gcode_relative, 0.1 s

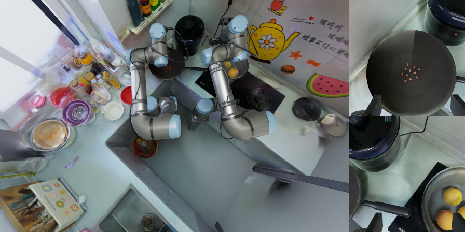R 375 -272 397, 48 0 -88, -1 -100 0, 88. L 358 113 352, 44 1 -90, 4 -100 0, 87. Camera -344 -14 1161, 25 3 -97, 4 -100 -2

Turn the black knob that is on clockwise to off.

T2 G91 G1 X-6.9 Y-16.4 Z-3.5 A-0.1 B-0.7 C0.0 S87.1
